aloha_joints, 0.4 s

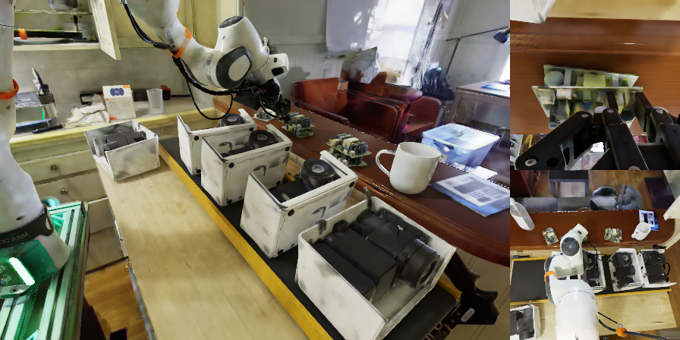R joints 8 18 7 -114 -8 169 6, 719 195 208, 56 15 -81, -26 97 1, 24. Camera 313 -607 496, 32 81 -49, 94 -35 3
[0.143, 0.320, 0.114, -1.991, -0.144, 2.946, 0.107, 0.28]

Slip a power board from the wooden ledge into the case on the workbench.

[0.224, 0.225, 0.039, -2.041, -0.287, 2.924, 0.192, 0.00]
